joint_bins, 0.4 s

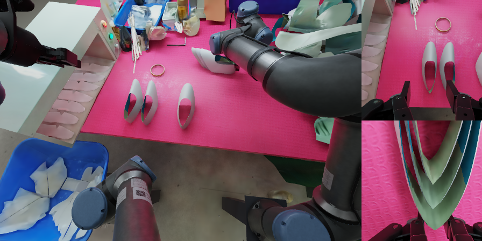R joints -70 -133 -74 -68 84 -54, 730 -213 46, -4 -14 -99, 96 -28 0, 24. L joints -45 -55 -110 -85 70 41, 379 370 428, 47 -1 -88, -1 -100 1, 48. Camera 88 0 764, 38 9 -92, 10 -99 -6

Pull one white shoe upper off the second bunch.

126 135 131 118 128 128 0 128 128 128 128 128 128 140
